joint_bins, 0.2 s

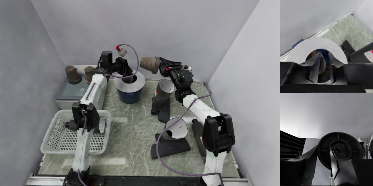R joints 17 119 94 37 -8 101, 580 -63 373, 88 42 22, 12 24 -96, 31. L joints -7 141 144 -26 37 -1, 629 125 249, 65 -69 -31, -64 -72 26, 22. Camera -60 33 867, 63 2 -78, 6 -100 2

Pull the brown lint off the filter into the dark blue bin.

128 128 128 128 128 128 0 128 130 130 122 128 132 65
